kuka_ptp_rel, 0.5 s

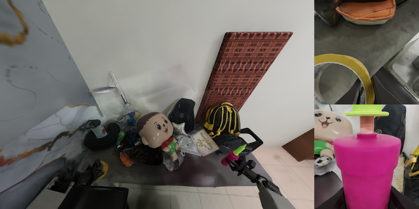R joints 19 -19 -28 80 -27 17 69, 427 -466 163, 79 61 0, 61 -79 0, 46. L joints -39 42 19 -106 6 24 51, 342 445 134, 41 -41 -82, -69 -72 2, 15. Torso joints -69. Base. Camera 153 60 878, 79 1 -61, 0 -100 0

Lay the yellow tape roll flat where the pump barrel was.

R: GRIP(32.2)
L: PTP_REL {A1 4.29, A2 2.83, A3 -12.02, A4 -9.94, A5 -3.00, A6 1.03, A7 1.77}
L: GRIP(0.0)
